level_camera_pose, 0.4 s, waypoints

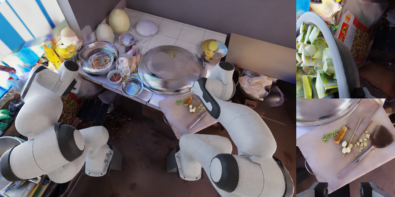R 370 827 474, -1 100 0, 100 1 -8, 38. L -532 813 510, -61 79 3, 79 61 -4, 12. Camera 1142, 2 88 48, 100 -2 0
R592707368499600500600501492038 L367703378439579503579561496012

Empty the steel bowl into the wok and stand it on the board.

R593707368499600500600501492040 L349700350439578484575563519000
